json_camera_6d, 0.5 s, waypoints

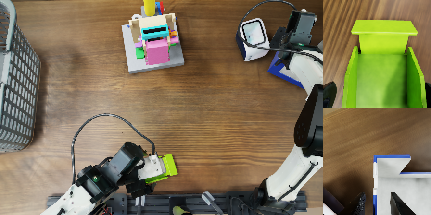R 421 -228 909, 35 -38 86, 87 47 -15, 28. L -42 193 843, 51 9 86, 30 91 -27, 89. Camera 903, 0 -29 -96
{"right": {"position": [0.421, -0.228, 0.909], "rotation": [0.343, -0.799, -0.494, 0.871, 0.467, -0.149], "gripper": 0.028}, "left": {"position": [-0.042, 0.193, 0.843], "rotation": [0.807, -0.394, -0.440, 0.298, 0.915, -0.274], "gripper": 0.089}}

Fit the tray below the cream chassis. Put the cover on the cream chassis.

{"right": {"position": [0.421, -0.232, 0.908], "rotation": [0.330, -0.799, -0.503, 0.878, 0.455, -0.146], "gripper": 0.028}, "left": {"position": [-0.041, 0.196, 0.844], "rotation": [0.811, -0.392, -0.434, 0.294, 0.915, -0.277], "gripper": 0.090}}
